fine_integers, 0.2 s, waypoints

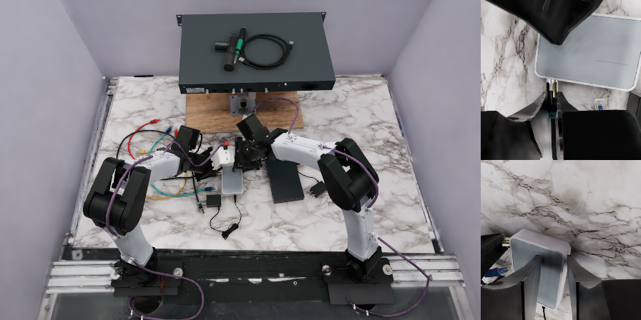R 337 32 32, 30 39 -87, 12 -92 -37, 30. L 324 115 28, 21 -67 -71, -98 -18 -13, 12. Camera -156 40 965, 49 -1 -87, -2 -100 0
33733,3156,3160,-27011,-820,-4571,2960,32403,11452,2800,19452,-17139,9107,1232

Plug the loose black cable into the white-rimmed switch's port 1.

33253,3174,2780,-27167,-846,-4255,2904,30940,11079,3105,19496,-17242,9054,0
